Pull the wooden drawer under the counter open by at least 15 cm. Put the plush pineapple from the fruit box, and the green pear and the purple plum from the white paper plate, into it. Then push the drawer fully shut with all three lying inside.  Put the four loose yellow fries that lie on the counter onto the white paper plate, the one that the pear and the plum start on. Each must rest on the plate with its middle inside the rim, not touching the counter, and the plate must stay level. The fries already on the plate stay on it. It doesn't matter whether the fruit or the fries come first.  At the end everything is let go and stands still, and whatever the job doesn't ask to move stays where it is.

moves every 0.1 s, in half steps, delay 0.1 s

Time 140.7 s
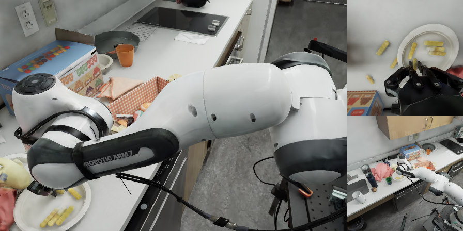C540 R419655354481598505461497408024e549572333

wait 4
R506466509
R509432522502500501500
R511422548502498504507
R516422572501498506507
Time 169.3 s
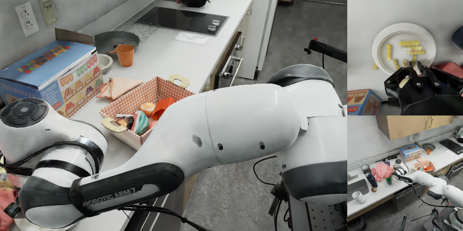C540 R412654340471595509454494411024e549574326

R533440543496526495500
R542444560494536491500
R547456573494542491500
R547466581494542491500
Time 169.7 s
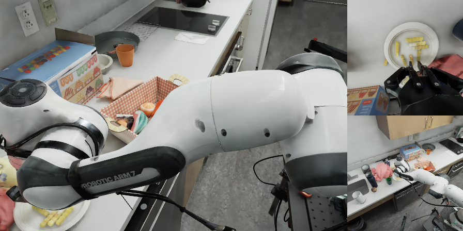C540 R415647347474596512444495417024e550570326

R539478565495534494500
R536486562494534495500
R532490554494532495500
R530492550494532495500
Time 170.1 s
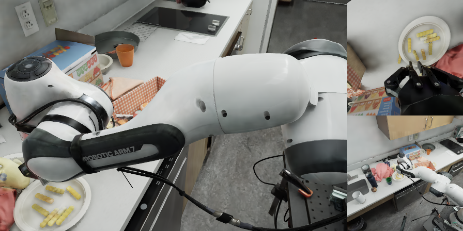C540 R420644359480597515430496428024e551566328

R521492531495522496500
R518496526495520496500
R514498521495518496500
R513500520497518498500
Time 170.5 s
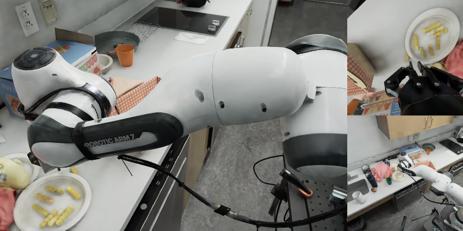C540 R423643365484598515423497437024e551565330

R510498520497516498500
R507498518497514500500
R505500516497512500500
R505500516498512499500
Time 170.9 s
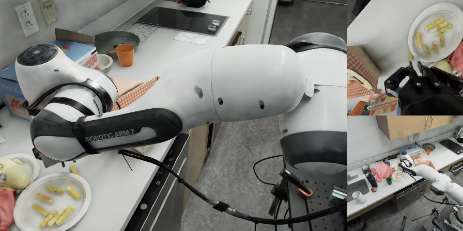C540 R425644369486598515419497442024e551565332

R506502515498512499500
R503502512498510499500
R500500507498508499500
hold
